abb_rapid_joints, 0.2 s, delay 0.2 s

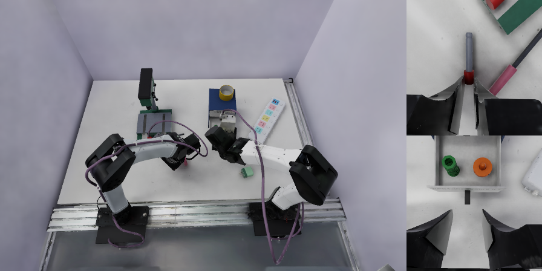R joints 49 83 45 -14 38 38, 287 -110 103, 79 -4 -62, -5 -100 0, 46. L joints -52 101 60 -52 -28 -101, 217 110 33, 33 33 -88, 75 -66 4, 15. Camera -184 -2 954, 51 -2 -86, -3 -100 1
T_ROB_R: MoveAbsJ [48.7,83.3,45.5,-13.9,37.5,37.8], vmax, fine, tool0;
T_ROB_R: g_MoveTo 46.2;
T_ROB_L: MoveAbsJ [-51.6,101.4,59.6,-51.6,-28.0,-101.2], vmax, fine, tool0;
T_ROB_L: g_MoveTo 15.5;

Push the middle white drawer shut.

T_ROB_R: MoveAbsJ [48.7,83.3,45.5,-14.0,37.5,37.8], vmax, fine, tool0;
T_ROB_R: g_MoveTo 46.3;
T_ROB_L: MoveAbsJ [-51.0,102.4,58.9,-52.8,-29.3,-101.8], vmax, fine, tool0;
T_ROB_L: g_MoveTo 0.0;
